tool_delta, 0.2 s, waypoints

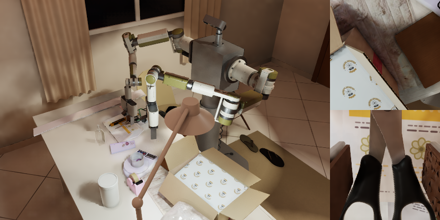R -234 1221 1650, 0 100 0, -61 0 79, 42. L -63 950 1200, 0 100 0, -16 0 99, 83. Camera 1292, 0 56 83, 100 0 0

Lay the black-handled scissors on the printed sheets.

R502514520500499498486 L500500500500500500501
